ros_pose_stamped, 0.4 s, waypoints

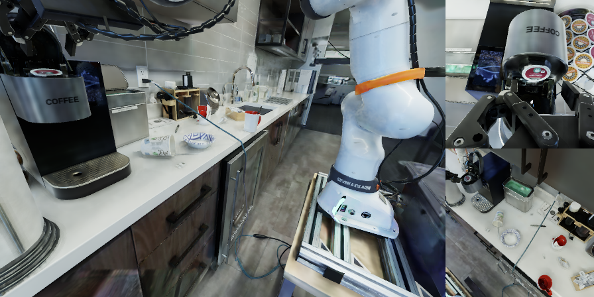R 594 497 344, 72 -4 -70, -3 100 -8, 62. Camera 103 649 334, 46 -79 -41, -84 -53 7
pose: {position: {x: 0.5944, y: 0.4971, z: 0.3437}, orientation: {x: -0.029, y: 0.920, z: -0.033, w: 0.389}}
gripper: {position: 0.0623}

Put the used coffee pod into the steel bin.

pose: {position: {x: 0.6306, y: 0.4970, z: 0.3049}, orientation: {x: -0.029, y: 0.921, z: -0.033, w: 0.388}}
gripper: {position: 0.0620}
